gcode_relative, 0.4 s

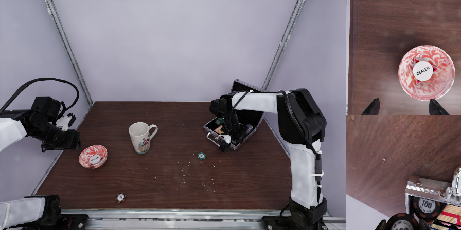R 344 -297 75, 4 -45 -89, 73 62 -27, 38. L 238 409 151, 41 1 -91, 4 -100 0, 57. Camera -178 6 652, 77 1 -63, 1 -100 0

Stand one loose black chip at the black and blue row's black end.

T1 G91 G1 X-0.9 Y0.1 Z-0.2 A0.1 B-0.2 C-0.3 S27.2
T2 G91 G1 X0.0 Y0.0 Z0.0 A0.0 B0.0 C0.0 S56.4
